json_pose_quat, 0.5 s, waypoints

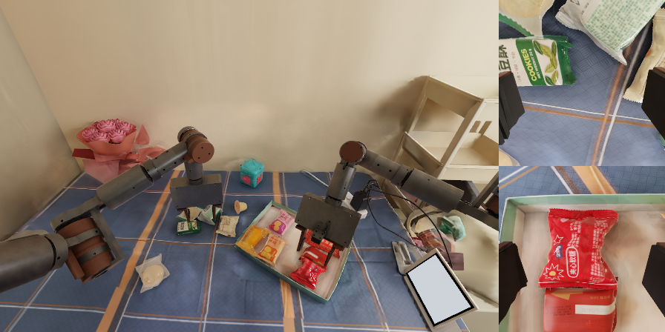R 531 -172 84, -40 27 -87, 56 83 0, 69. L 676 156 66, 0 0 -100, 18 -98 0, 72. Base. Camera 144 0 639, 82 1 -58, 1 -100 1
{"right": {"position": [0.531, -0.172, 0.084], "rotation": [0.240, -0.285, -0.925, -0.073], "gripper": 0.069}, "left": {"position": [0.676, 0.156, 0.066], "rotation": [0.001, 0.996, 0.092, 0.000], "gripper": 0.072}, "base": [0.000, 0.000, 0.000]}

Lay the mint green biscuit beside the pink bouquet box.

{"left": {"position": [0.689, 0.153, 0.068], "rotation": [0.004, 0.986, 0.164, 0.003], "gripper": 0.071}}
